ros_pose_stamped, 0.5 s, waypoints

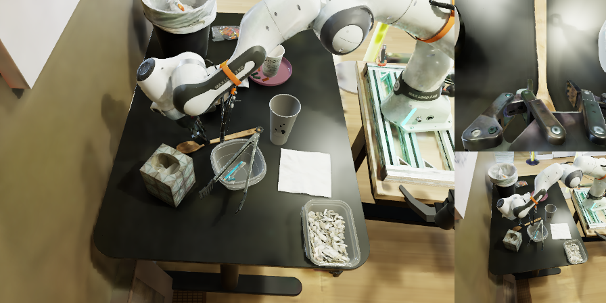R 648 151 49, -39 -14 -91, -39 92 3, 51. Camera 493 859 964, 6 -58 -81, -99 -12 1
pose: {position: {x: 0.6479, y: 0.1507, z: 0.0490}, orientation: {x: 0.199, y: -0.956, z: 0.030, w: 0.211}}
gripper: {position: 0.0511}

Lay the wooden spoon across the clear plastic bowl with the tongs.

pose: {position: {x: 0.6405, y: 0.1410, z: 0.0095}, orientation: {x: 0.211, y: -0.955, z: 0.045, w: 0.205}}
gripper: {position: 0.0505}
